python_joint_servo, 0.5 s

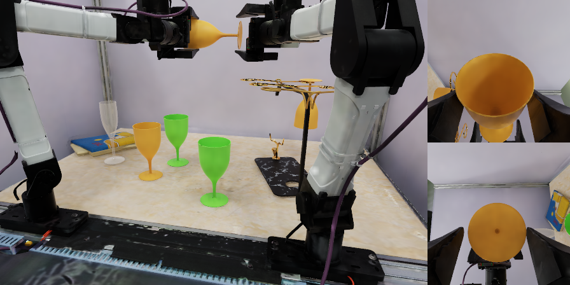R joints 22 76 72 3 -8 89, 393 -93 424, 87 50 -2, -2 -1 -100, 86. L joints -45 83 77 6 -45 -89, 395 52 424, 100 0 0, 0 -1 100, 80. Camera -473 -203 403, 92 20 -33, 22 -98 0
right.servo_j([0.377, 1.323, 1.260, 0.046, -0.143, 1.555])
right.gripper.move(0.086)
left.servo_j([-0.779, 1.448, 1.349, 0.105, -0.779, -1.548])
left.gripper.move(0.080)

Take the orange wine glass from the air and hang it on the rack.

right.servo_j([0.377, 1.328, 1.264, 0.050, -0.143, 1.553])
right.gripper.move(0.066)
left.servo_j([-0.775, 1.443, 1.344, 0.105, -0.771, -1.546])
left.gripper.move(0.069)
